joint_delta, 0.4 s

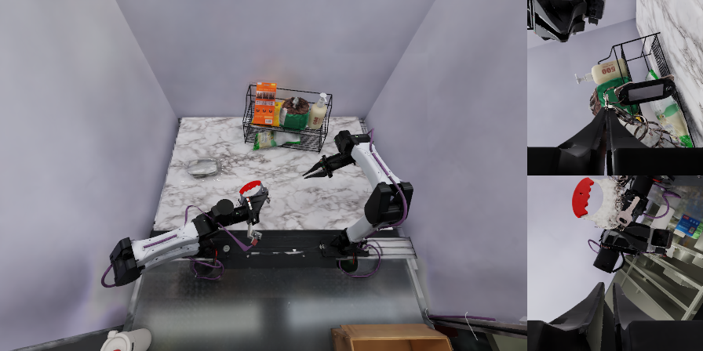R joints 6 93 80 -82 -57 53, 234 -119 247, -14 83 -54, -80 -42 -44, 8. L joints -61 36 15 11 9 102, 158 47 203, 34 -92 -19, 11 24 -97, 1. Camera -162 59 956, 49 -1 -87, -1 -100 1

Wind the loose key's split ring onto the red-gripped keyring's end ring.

R501498499609506484499 L501615496495401355499
